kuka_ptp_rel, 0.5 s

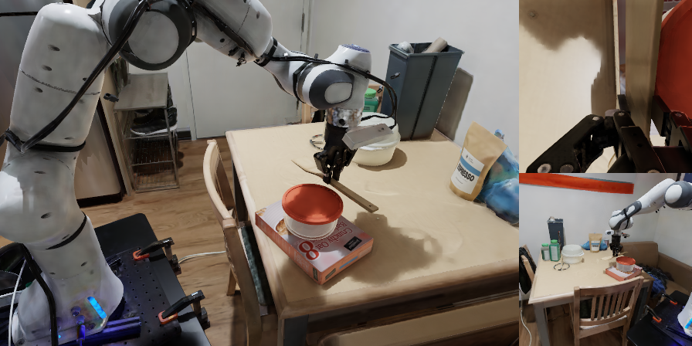R joints -9 28 3 -98 -3 123 -95, 647 -73 148, -5 -2 -100, -100 0 5, 28. Camera 70 -615 688, 44 70 -56, 85 -53 0

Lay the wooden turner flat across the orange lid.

PTP_REL {A1 -1.80, A2 -6.62, A3 -0.59, A4 -10.29, A5 0.63, A6 3.74, A7 -2.81}
GRIP(0.1)
